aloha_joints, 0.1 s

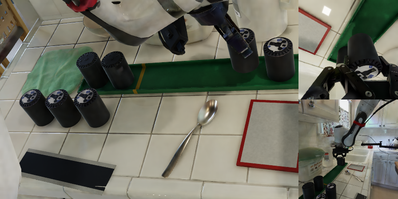R joints 20 40 -20 -108 -12 154 76, 671 -34 103, 17 -30 -94, 87 49 0, 61. Camera 0 -202 708, 60 39 -70, 24 -92 -31
[0.345, 0.696, -0.345, -1.886, -0.208, 2.692, 1.334, 0.69]

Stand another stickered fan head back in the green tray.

[0.327, 0.734, -0.328, -1.868, -0.200, 2.720, 1.311, 0.23]
